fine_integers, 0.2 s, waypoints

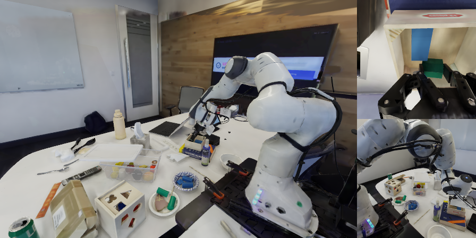R 627 -282 85, 34 15 -93, -38 92 1, 43. Camera -94 563 658, 68 -65 -34, -68 -73 3
62686,-28175,8497,-5377,27106,1130,4282

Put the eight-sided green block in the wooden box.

62687,-28173,8498,-5368,27122,1139,5596
